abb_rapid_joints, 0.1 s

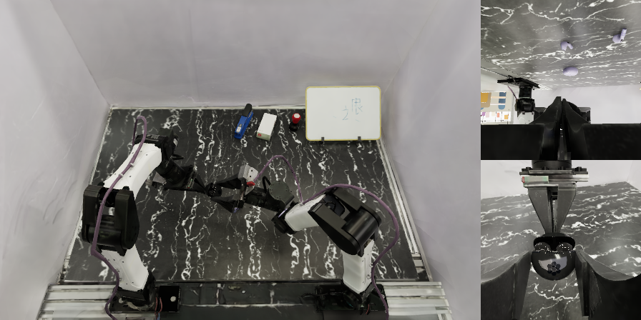R joints 43 113 43 78 -31 4, 288 95 151, 25 96 12, 97 -25 1, 49. L joints -9 105 81 -69 28 -84, 299 144 127, -12 -46 -88, 97 -25 0, 0. Camera -123 31 975, 53 -1 -84, -1 -100 0
T_ROB_R: MoveAbsJ [43.4,113.3,43.2,77.7,-31.0,3.7], vmax, fine, tool0;
T_ROB_R: g_MoveTo 49.5;
T_ROB_L: MoveAbsJ [-9.0,104.8,80.9,-69.5,27.8,-84.2], vmax, fine, tool0;
T_ROB_L: g_MoveTo 0.0;

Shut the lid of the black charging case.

T_ROB_R: g_MoveTo 38.3;
T_ROB_L: MoveAbsJ [-9.6,104.2,83.8,-72.5,27.9,-84.6], vmax, fine, tool0;
